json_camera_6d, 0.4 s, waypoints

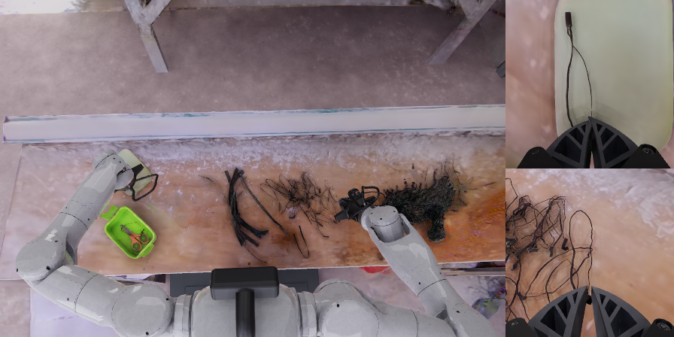R 314 118 1244, -27 -21 94, 89 -43 16, 5. L -443 56 1293, -15 20 97, 72 -65 24, 4. Camera 1271, 1 -33 -94
{"right": {"position": [0.314, 0.118, 1.244], "rotation": [-0.366, -0.880, -0.303, 0.891, -0.425, 0.159], "gripper": 0.005}, "left": {"position": [-0.443, 0.056, 1.293], "rotation": [-0.682, -0.729, 0.049, 0.716, -0.654, 0.245], "gripper": 0.004}}

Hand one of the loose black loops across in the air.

{"right": {"position": [0.308, 0.116, 1.240], "rotation": [-0.382, -0.872, -0.305, 0.880, -0.444, 0.166], "gripper": 0.000}, "left": {"position": [-0.441, 0.054, 1.285], "rotation": [-0.671, -0.740, 0.048, 0.728, -0.644, 0.235], "gripper": 0.011}}
